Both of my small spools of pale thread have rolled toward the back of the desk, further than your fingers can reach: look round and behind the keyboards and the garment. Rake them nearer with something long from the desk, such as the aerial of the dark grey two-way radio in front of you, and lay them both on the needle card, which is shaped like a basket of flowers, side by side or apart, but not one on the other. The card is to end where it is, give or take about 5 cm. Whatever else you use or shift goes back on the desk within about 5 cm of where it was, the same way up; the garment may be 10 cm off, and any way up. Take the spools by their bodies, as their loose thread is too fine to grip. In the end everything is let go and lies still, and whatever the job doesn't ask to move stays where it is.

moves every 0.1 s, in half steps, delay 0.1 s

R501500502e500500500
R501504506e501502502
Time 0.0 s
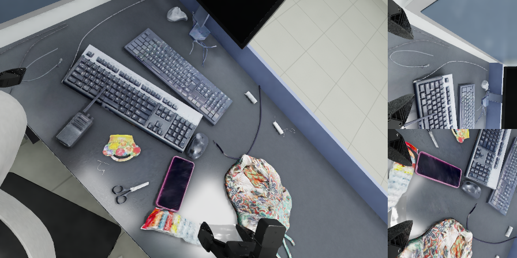C561 R580672255503583556600501493093e524650175 L441672354545558568583500445093e361657259

R498508514502498499500e500502504
R498510523e498504505
R496514529504496498500e500506509
R496518538505496497500e498508510
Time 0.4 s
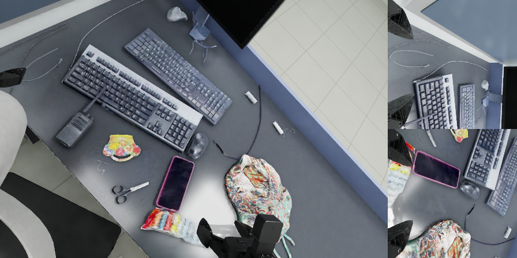C561 R580674259503582557600500494093e524651176 L441672354545558568583500445093e361657259

R492520544506496499500e499508512
R490522552506494499500e501510515
R487522560507494496500e502510517
R483522566510494497500e500512518
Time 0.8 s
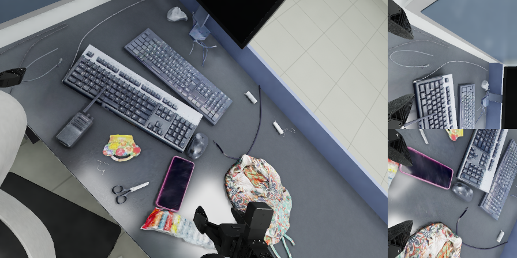C561 R579678268504580560600498497093e524652178 L441672354545558568583500445093e361657259

R477522571510492497500e499512521
R475522577510494497500e500512522
R467522583513494498500e500514522
R461518588515494499500e498514523
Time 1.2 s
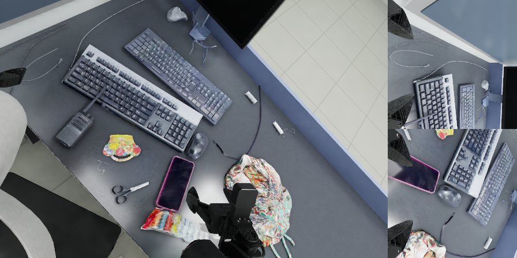C561 R575682283504575566600495501093e524654182 L441672354545558568583500445093e361657259

R455516591515496499500e499514525
R450514594515496499500e501514529
R442510595514496502500e501514529
R437506593515498504500e502514530
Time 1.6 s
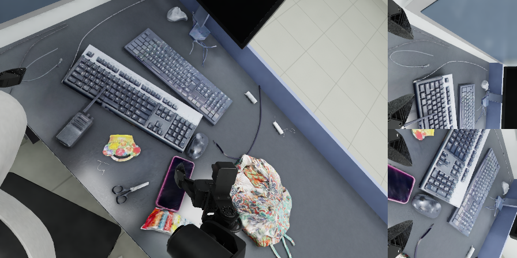C561 R567685301503567574600493502093e524657187 L441672354545558568583500445093e361657259

R432502593517498503500e499512530
R428502589515498504500e498512528
R423500584514500506500e499512530
R418494583514502506500e497512530
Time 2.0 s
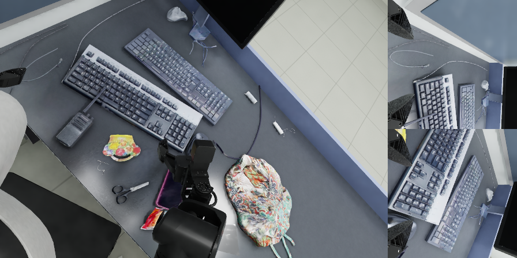C561 R554685319502558581600494501093e524659192 L441672354545558568583500445093e361657259

R414494575512504507500e497510530
R411492568513504509500e496510529
R411494559512504510500e496508529
R409498551505504511500e497508530
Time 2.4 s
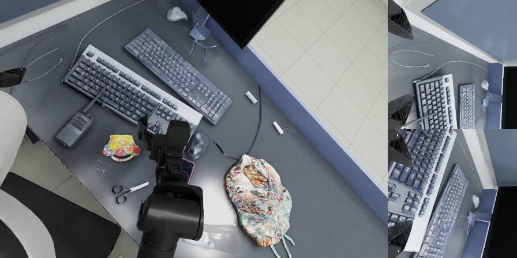C561 R538683334503550587600499497093e524661198 L441672354545558568583500445093e361657259

R409498542503506510500e499508534
R408496536503506510500e497508530
R409502527501506511500e496506529
R413506518498506510500e498506528
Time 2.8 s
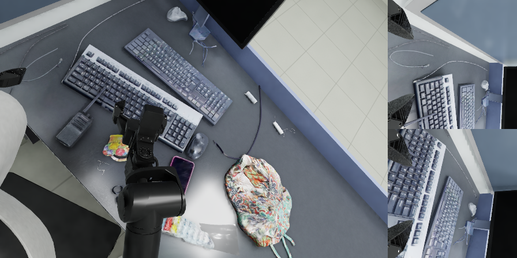C561 R521682342505548587599507491093e523663204 L441672354545558568583500445093e361657259

R415510508495506509500e497504526
R418514500493506508500e497504526
R419516493491504509500e497504526
R424518486487504506500e497504526
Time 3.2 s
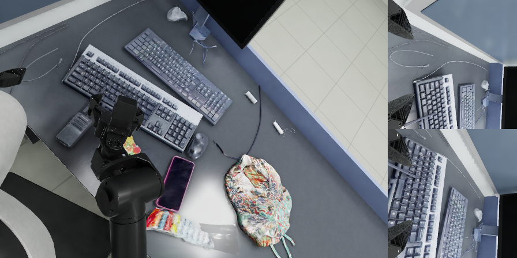C561 R506685343507552585598512484093e523664209 L441672354545558568583500445093e361657259

R430520481487504504500e497502526
R433520477486504503500e498502523
R439522470485504501500e497502521
R443522466485502501500e498502519
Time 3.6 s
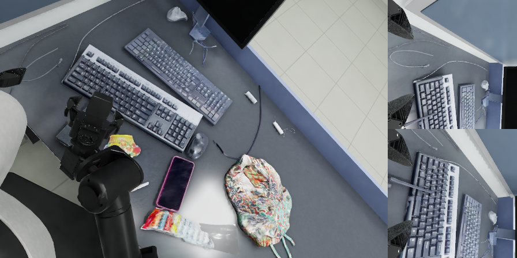C561 R493689338510561579597513478093e522664214 L441672354545558568583500445093e361657259

R450522462484502499500e500500518
R457522463486502498500e500500518
R460520464486500498500e499500516
R465520461485500496500e498500514
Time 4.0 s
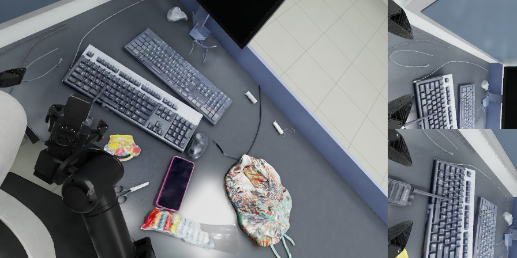C561 R484693330512569571596509475093e522664217 L441672354545558568583500445093e361657259

R472516465487500495500e498500514
R475514468488500495500e499500512
R481514471488500495500e499500512
R483510475491498495500e500500509
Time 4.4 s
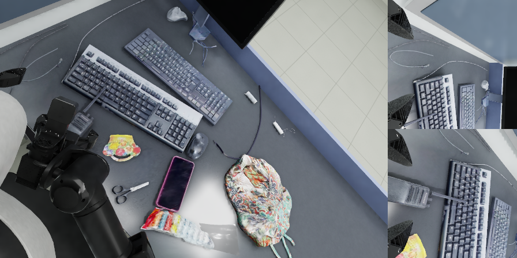C561 R479697323515575564596503473093e522665219 L441672354545558568583500445093e361657259

R489508481494498496500e501500506
R493506486e500500504
R496504493497500499500e499500503
R500502496e499500503
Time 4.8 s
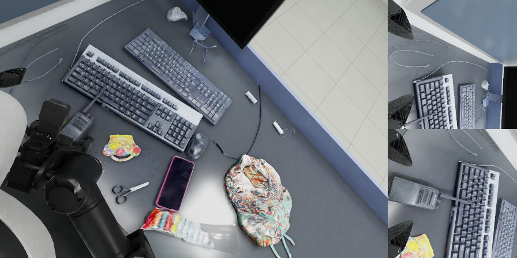C561 R477698319516577561597501474093e522664220 L441672354545558568583500445093e361657259

hold
hold
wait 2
R496520502e499500498
R495564503500504500500e498500487
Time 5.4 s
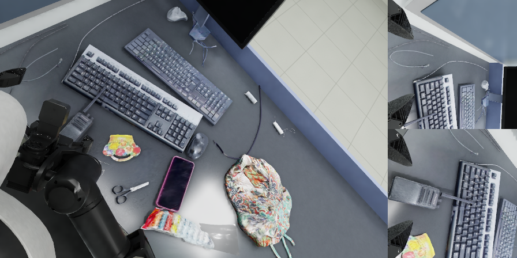C561 R477698319516577561596500474093e522664220 L441672354545558568583500445093e361657259

R495596498e500500478
R495588489498500496500e501500479
R497544490e503500487
R499514494
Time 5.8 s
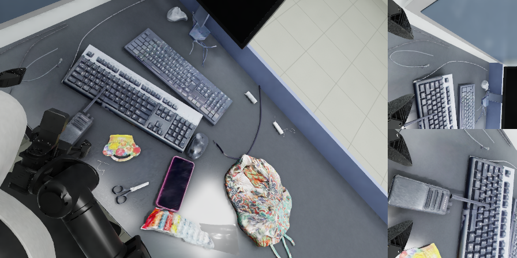C561 R476712320518577562596500472093e522665218 L441672354545558568583500445093e361657259

hold
hold
hold
R502502499500500500460
R502502499500500500460
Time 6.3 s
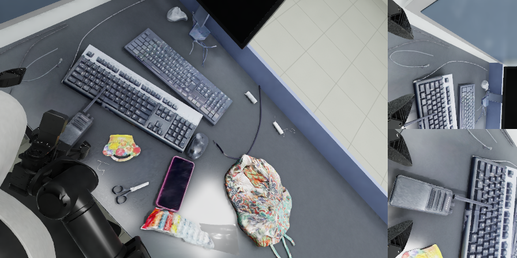C561 R476713319518577562596500472090e522665218 L441672354545558568583500445092e361657259

R502500499500500500460
R500500500500500500460
R500500500500500500460
R500500500500500500460
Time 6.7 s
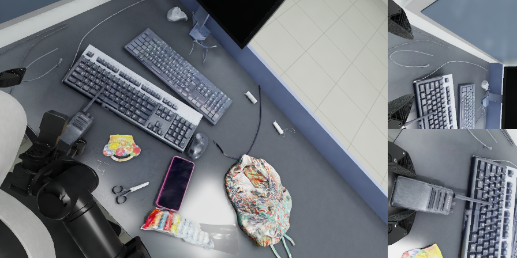C561 R476713319518577562596500472060e522665217 L441672354545558568583500445092e361657259

R500500500500500500460
hold
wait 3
R500500500500500500514
R500500500500500500510
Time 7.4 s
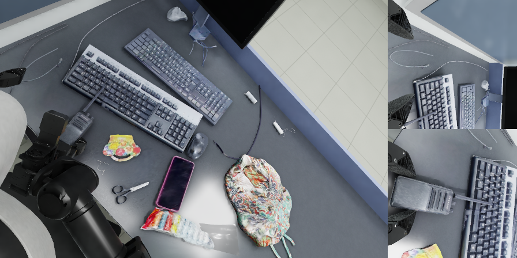C561 R476713319518577562596500472060e522665218 L441672354545558568583500445092e361657259

R503500501498512501508
R505500502495524503500
R501500502494530505500
R501500502497518504500e467506505 Le500500500
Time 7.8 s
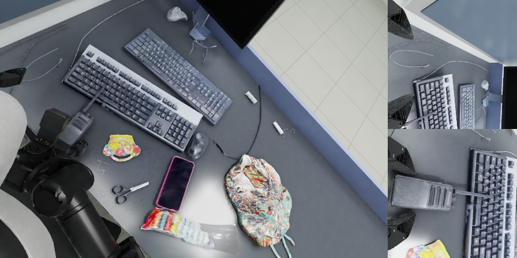C561 R477713319524578557592500462068e518666218 L441672354545558568583500445092e361657259

R501500502496516502500e467504505
R504500503496512502500
R497498504
hold
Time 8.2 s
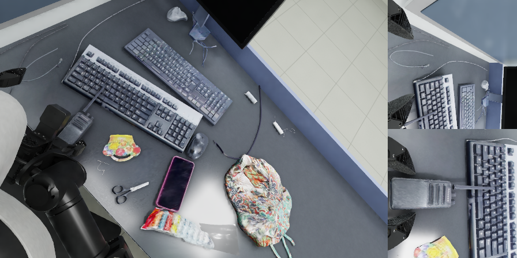C561 R477713319528580553588500453068e512666219 L441672354545558568583500445092e361657259

hold
R500500500500502500460
R500500500500502500460
R498500501500500500460
